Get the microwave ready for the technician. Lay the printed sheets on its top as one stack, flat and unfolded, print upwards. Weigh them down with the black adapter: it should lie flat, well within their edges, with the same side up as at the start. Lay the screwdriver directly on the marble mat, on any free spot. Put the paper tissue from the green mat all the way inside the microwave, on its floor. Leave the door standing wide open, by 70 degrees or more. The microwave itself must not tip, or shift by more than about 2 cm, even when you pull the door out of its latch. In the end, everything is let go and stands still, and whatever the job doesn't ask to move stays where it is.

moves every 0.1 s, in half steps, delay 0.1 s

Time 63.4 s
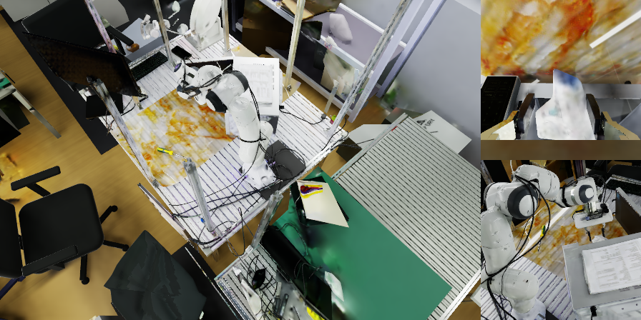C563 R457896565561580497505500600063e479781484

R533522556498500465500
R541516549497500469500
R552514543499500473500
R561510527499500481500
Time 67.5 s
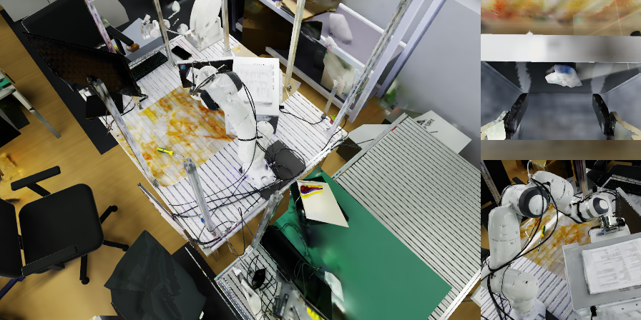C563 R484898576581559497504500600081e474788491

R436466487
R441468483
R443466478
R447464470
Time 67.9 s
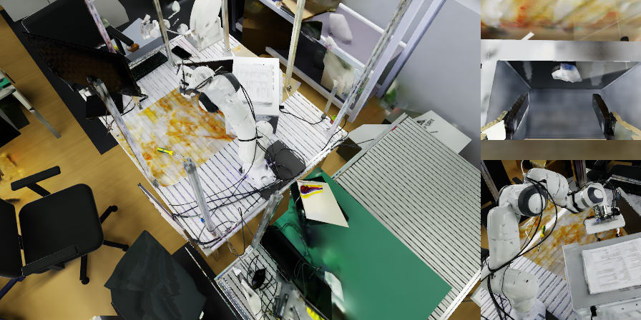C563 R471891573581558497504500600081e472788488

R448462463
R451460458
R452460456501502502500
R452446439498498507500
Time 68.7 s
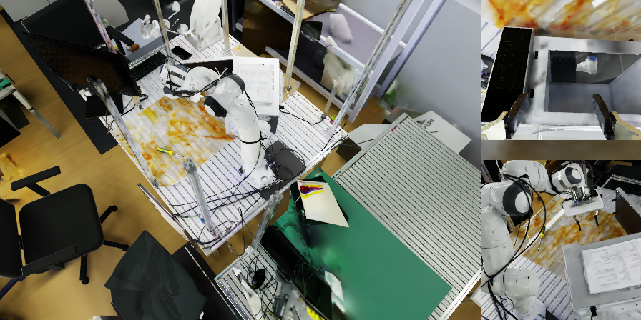C563 R453868548574567500498502600081e486775473

R507432408496486523500
R511430407496486525500
R513432408497486527500
R513432408496486525500
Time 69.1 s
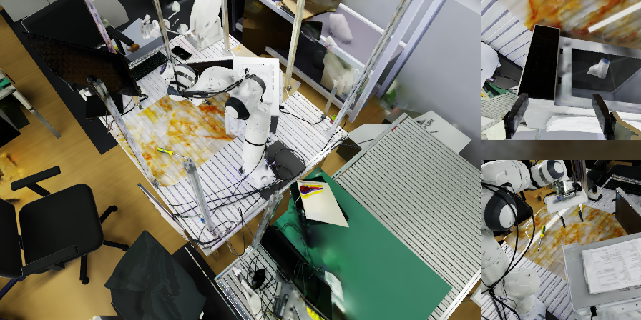C563 R454853529560580505486504599081e510766463

R513432408496486525500
R513430406496484523500
R513430406496484523500
R513430406496486523495
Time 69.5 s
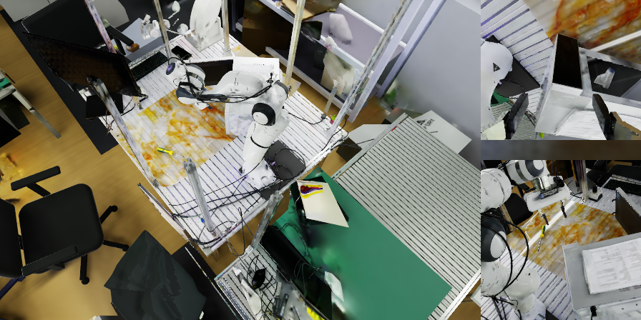C563 R457838510544589509474503597081e536767455

R511430407494486525495
R511430409494486525500
R513430408496484525500
R508460446498492511500
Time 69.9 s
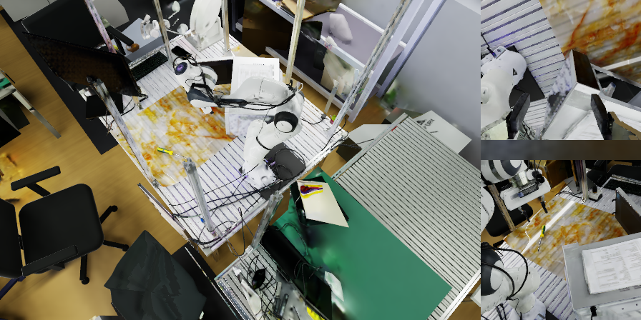C563 R459823492525596510463500593076e553772452

R504490482
R494510506
R492502503
R501494497
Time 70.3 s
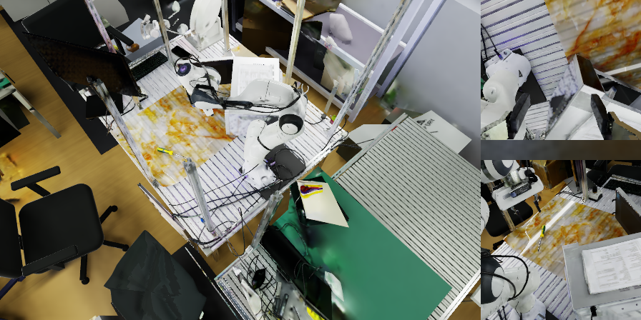C563 R459822490524597510462500593076e557774451

R503496497
hold
hold
hold
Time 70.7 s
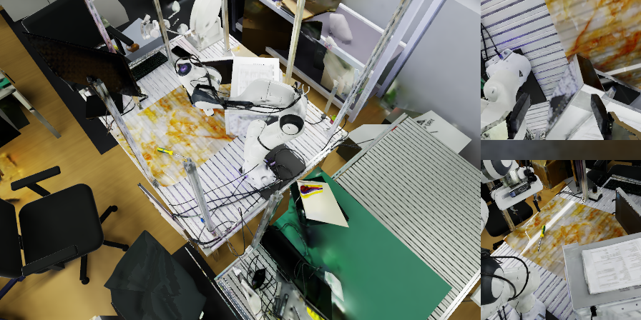C563 R459821489524596510462500593076e557774451

hold
R487476477501494508500e509506501
R465414410499480528500e531518504
R465330309499462551500e564538511
R521266213496444570500e590560525
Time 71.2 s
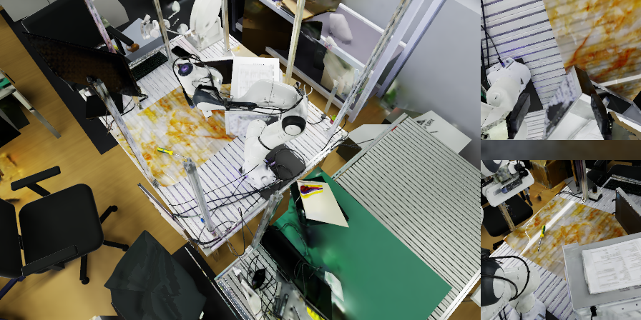C563 R452804471503599511449492586076e562777452

R542356310496464542500e558542519
R607364295490456542500e555548529
R684352244485426552500e557560545
R682368281489448546500e552554543
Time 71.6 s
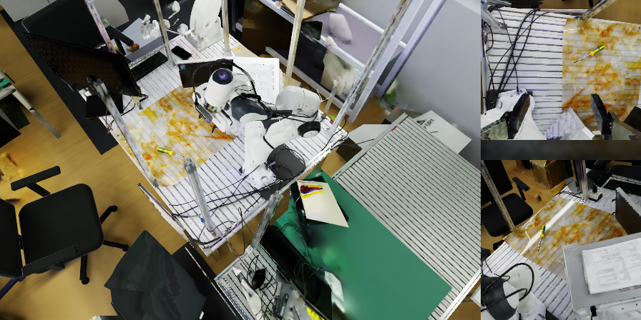C563 R482764411456590493424468556076e577790459

R773424343495454538500e562576548
R752456362493432534500e534558547
R711456383491452527500e517534541
R715502460497472522500e530556540
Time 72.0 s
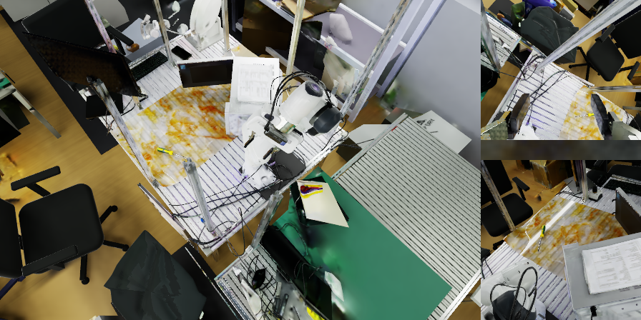C563 R531755387442577472419451531076e584800467

R605508473502472510500e511526519
R573496467498482507500e498504513
R524502508
R486500507
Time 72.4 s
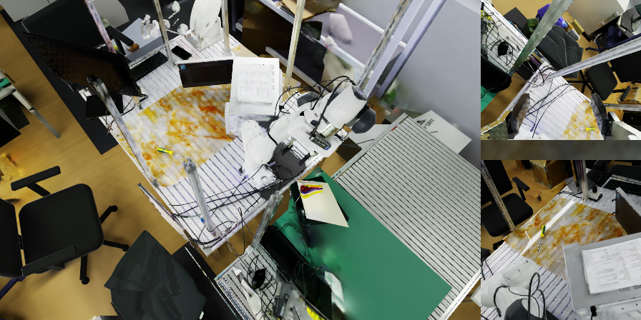C563 R545756384442574465418446521076e588806471

R489496500
R503498503
R506500504
hold
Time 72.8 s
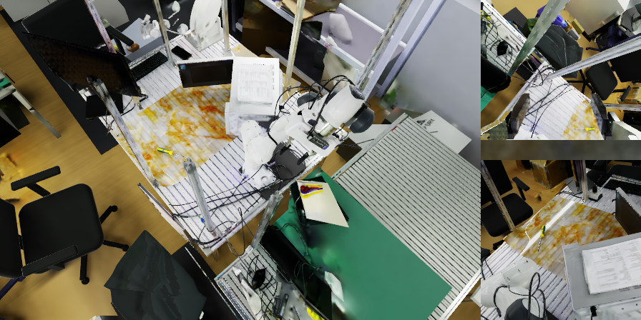C563 R545756384443574465418446521076e587806471

hold
hold
hold
hold
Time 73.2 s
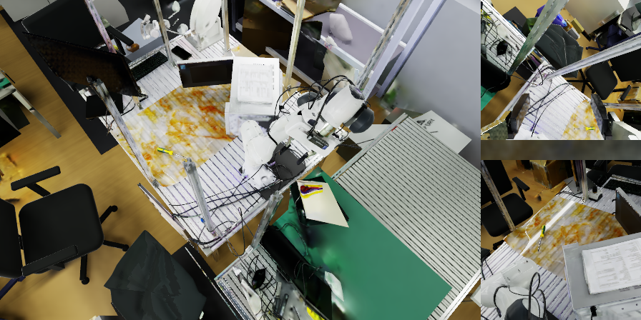C563 R544756384443574465418447521076e588806471

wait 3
R503504490e502502495
R513518465503500501500e508506480
R528540426505500502500e515512460
R537566385508500504500e523520434
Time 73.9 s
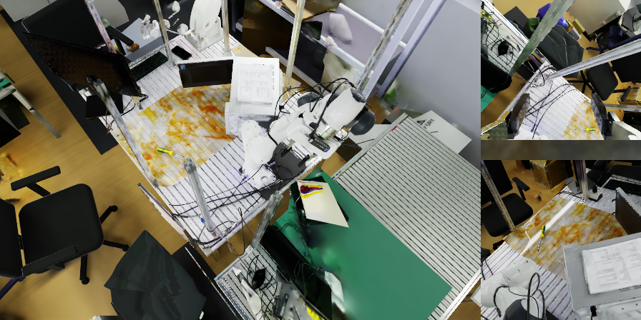C563 R548762374442575467418445518076e589808465

R538592354511500502500e526528414
R532622335515500499500e523532400
R522650322518500496500e516534392
R507682314518502491500e509540384
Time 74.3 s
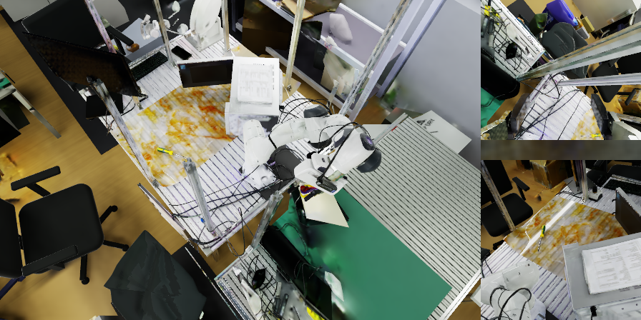C563 R553785344443578475418444513076e592813449

R489712317521504486500e500546377
R468736329523508481500e488550373
R452754349523512475500e475550373
R442766374521516469500e464552379
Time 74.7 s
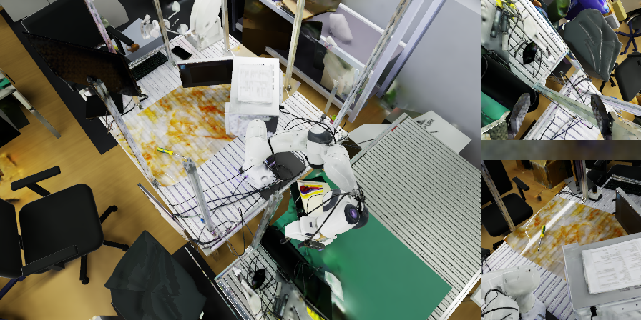C563 R547835309454588492412454509076e590823425

R433768403519520465500e455554389
R432760431517522464500e449552400
R437744455514526463500e444548410
R447720477510528464500e445544424
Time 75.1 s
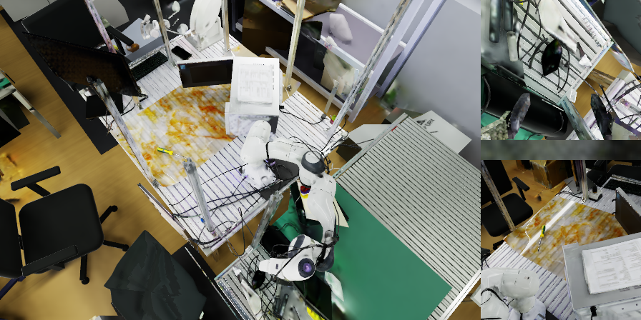C563 R532891295479597511405477521076e581833403

R457692492509526465500e447540436
R468660501506524470500e452534449
R477624506506522475500e458528462
R487588505502518482500e469520473
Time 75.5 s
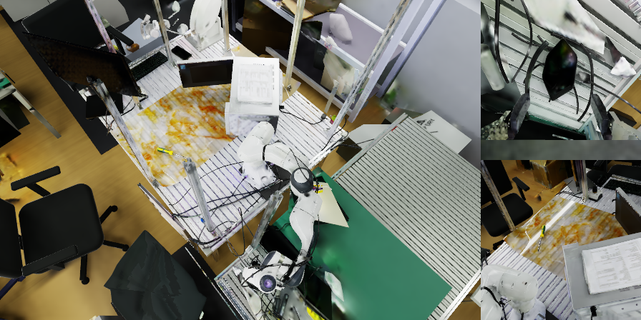C563 R524926296503598519407496538076e571841392

R494548502500510489500e482512485
R502514499e495502498
R506498498
R503496497
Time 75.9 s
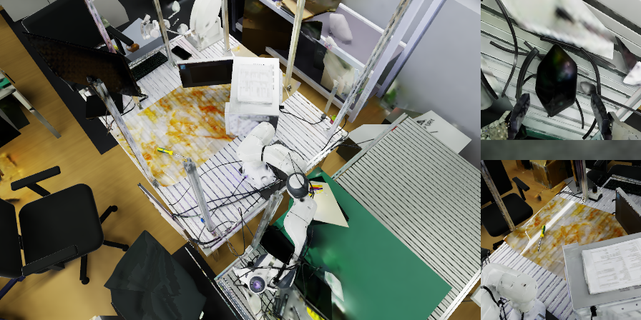C563 R523932296508598519409500542076e568843389

R499500498
R499500498
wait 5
R503512497
R504524494
R502530495
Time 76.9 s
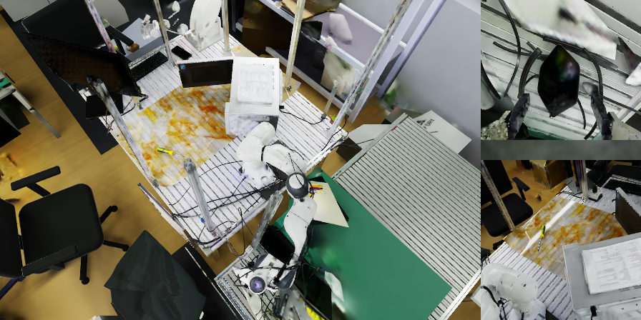C563 R524934296509598519409500542076e568843389

R499528496e489492493
R499520498e489482493
R501514497
R500514500
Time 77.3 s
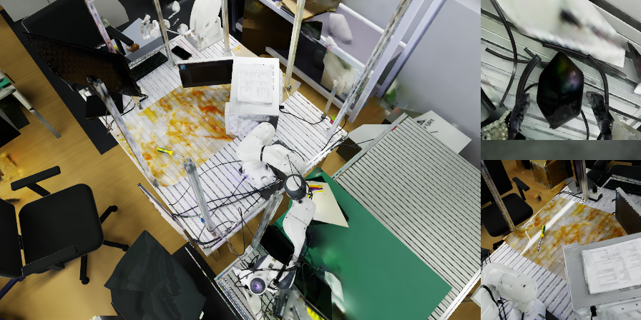C563 R524938295509598519409501542076e566843388

R498518501
R498516501501500502460
R498516501500500500460e495496498
R506514500499500498460e495494498
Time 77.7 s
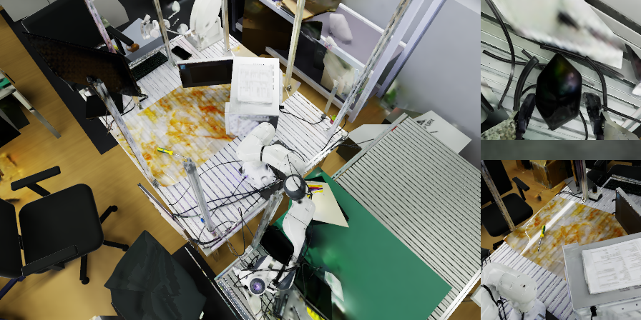C563 R523938295509598519409500542053e566842387

R507516502500500500460
R505516502500500500460
R505516502500500500460
R505502502
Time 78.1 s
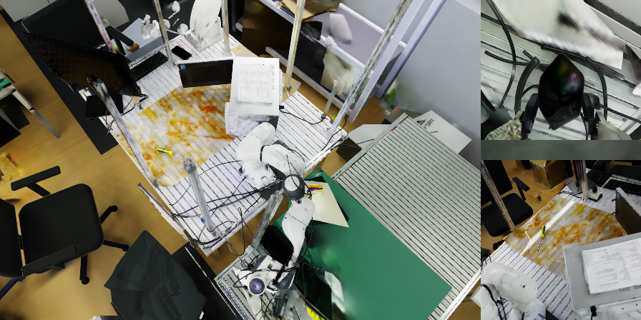C563 R523938295509598519409500542052e565841387

R505484502
R505458502
R502432506501498502464
R502444506501498502483
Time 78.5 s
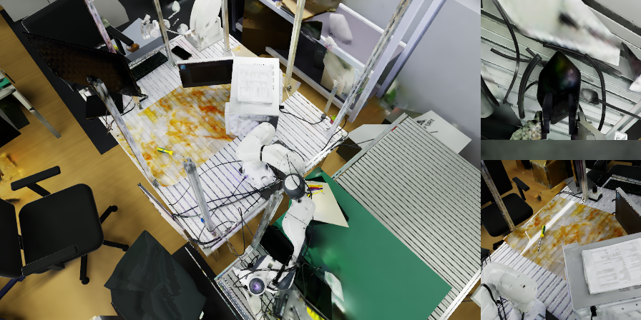C563 R524931295509598519409500542002e566839388

R500476506
R495514504
R496512501
R501498497
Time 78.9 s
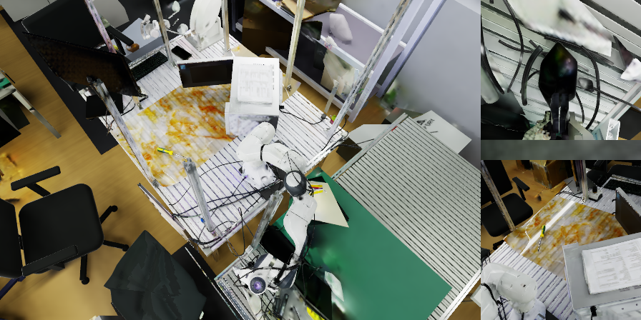C563 R524929295509598519409500542000e566836389

R500494500
hold
hold
hold
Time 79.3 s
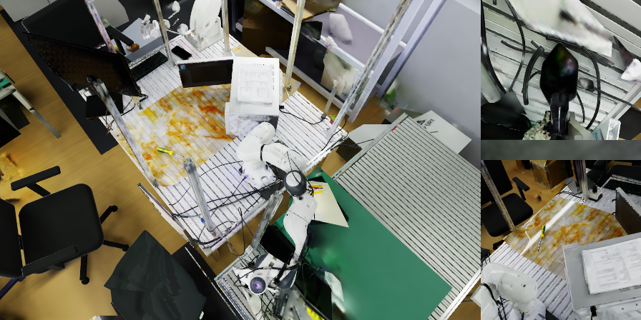C563 R524928295509598519409500542000e567836389

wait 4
R497506492496500501540
R493510486492500503540
R493514481491500503540
R493514481491500503540
R494512479491502503529
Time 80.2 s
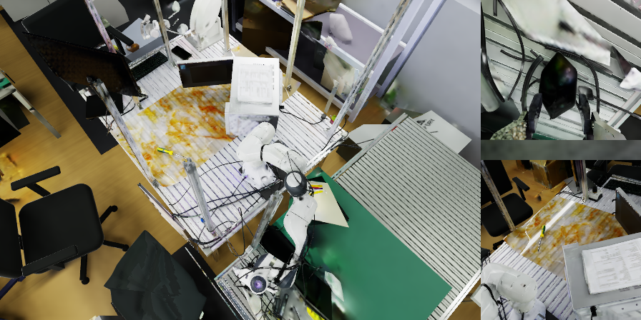C563 R522930292506599514409499541060e567838389

R492514479491502503513
R495516487
R501518496
R501518497e492494495
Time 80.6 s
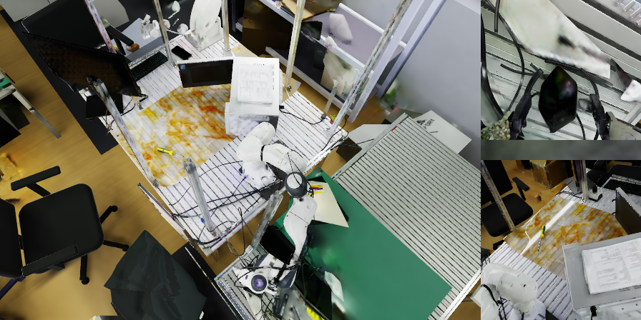C563 R521933290504599510409499542072e567839389

R501518496e489492493
R501520497
R502518499
R502516499
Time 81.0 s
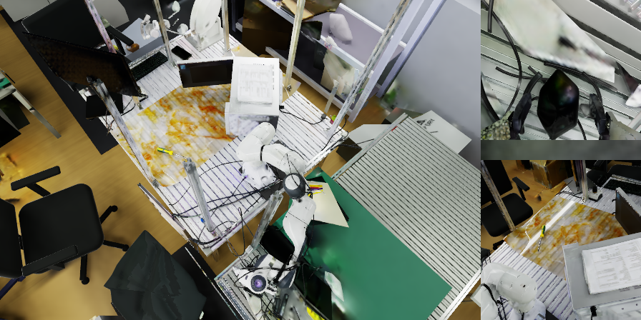C563 R521937290504599510409500542072e566840388

R501514497
R504512499
R504512499
R503510503
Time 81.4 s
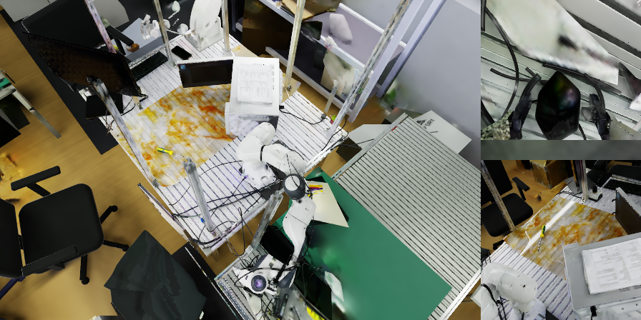C563 R521940290504599510409499542072e566840388

R504508505e498488501
R503504503e497486499
hold
hold
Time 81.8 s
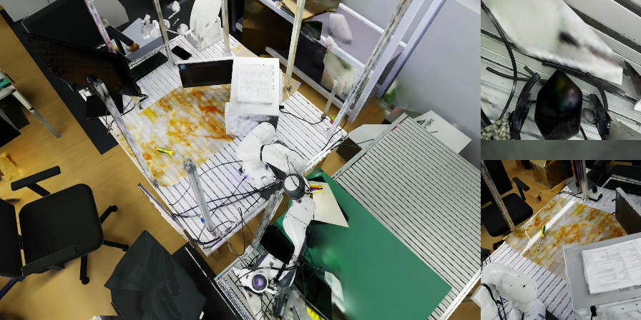C563 R522941291504599509409500542072e566840388

hold
hold
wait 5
R504500505500500500495
R505500509500500500495
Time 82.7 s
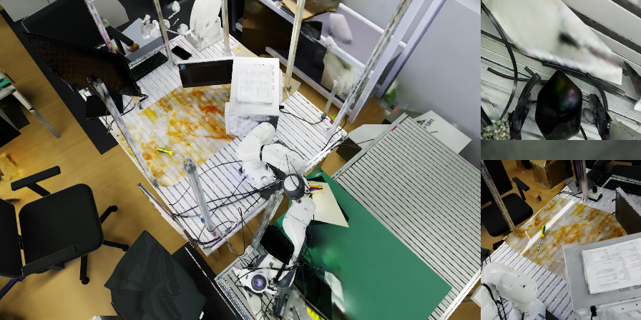C563 R522941291504599510409500542071e566839388

R503500509500500500460
R499500504500500500460
R497500499498500501460
R497500499498498501460
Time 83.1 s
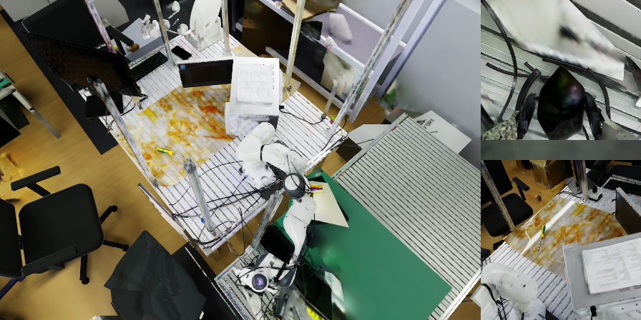C563 R522941292504599510410500543060e567839389

R500500500500498500460
R501484502
R500468500
R500440500
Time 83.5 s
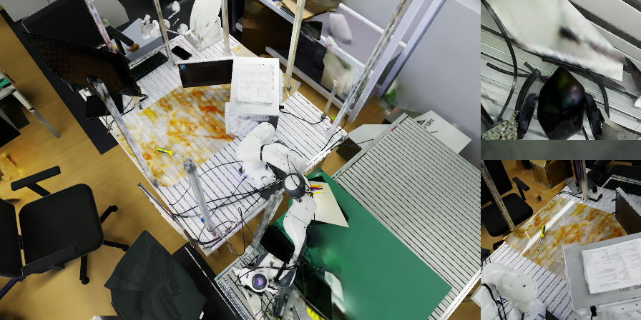C563 R522939292504599510409500542060e567837389

R501428502
R501454504
R501488504
R499510503
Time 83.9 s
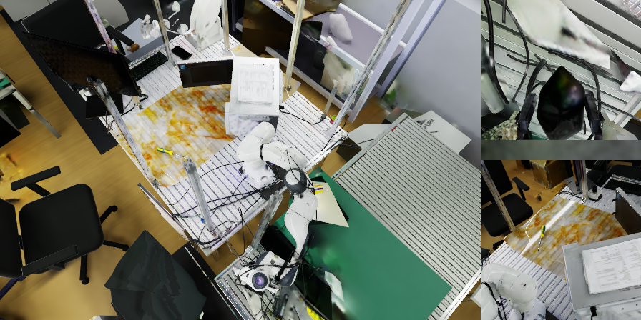C563 R523929292505599510409500542060e568832390

R497506499
R501496496
hold
hold
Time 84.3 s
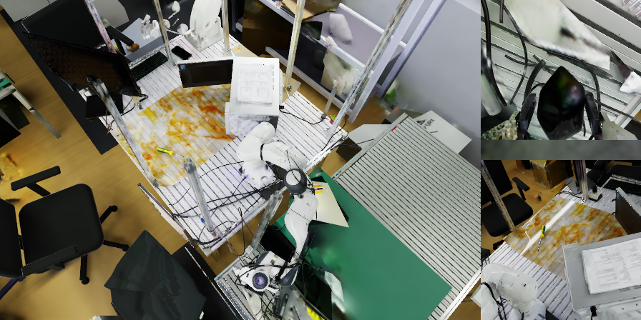C563 R522929292504599510409500542060e568833390

hold
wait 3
R501490497499500503490e504498505
R504464494498496505490e512494510
R511422490498492511490e523486522
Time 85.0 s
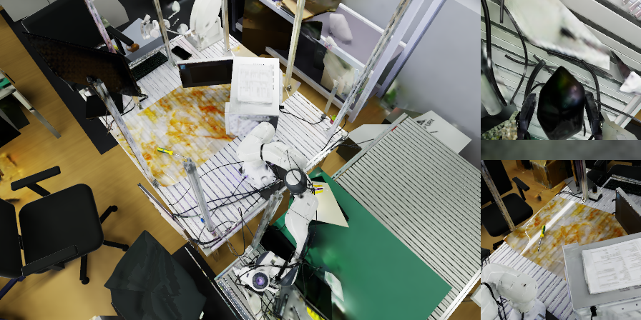C563 R522927291503600509409499541060e569832392

R523378492498488518490e534478535
R536344493495488521490e542472544
R548316502492488524490e546468556
R555290516490488525490e549464565
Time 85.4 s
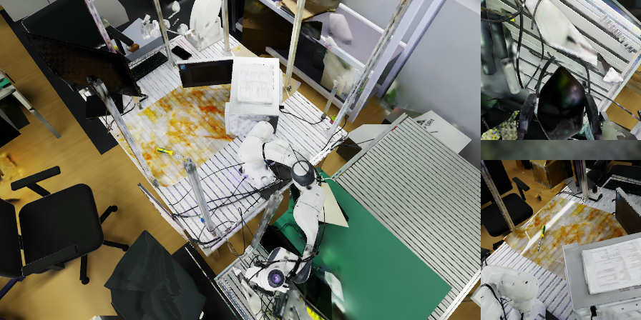C563 R531891288485599502406485531060e578826402

R566270536488490526490e548462574
R577258559487494524490e545460584
R581254583485496523490e542460591
R579258607482498519490e537462595
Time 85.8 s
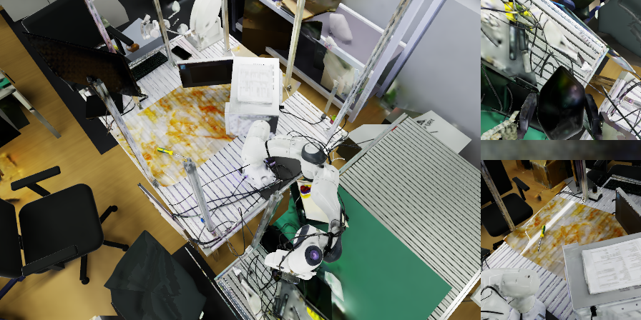C563 R546846298470595491408473529060e586820417

R572270629480500516490e530464600
R563292645481502511490e524466600
R551316652481504507490e516470596
R538342650482504502490e509476588
